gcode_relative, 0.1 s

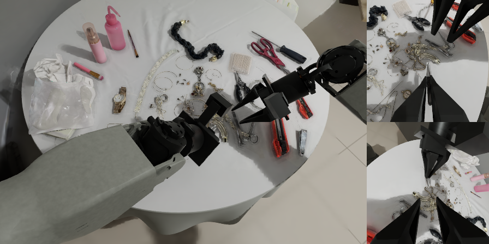R 509 29 103, -13 74 -66, 72 52 45, 34. L 476 110 63, 44 -49 -76, -75 -66 -1, 8. Camera 255 195 526, 49 -6 -87, -4 -100 4

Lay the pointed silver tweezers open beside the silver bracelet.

T1 G91 G1 X-0.7 Y10.8 Z-3.3 A0.0 B0.0 C0.3 S33.3
T2 G91 G1 X2.9 Y10.4 Z-0.4 A0.0 B0.0 C-1.4 S5.3
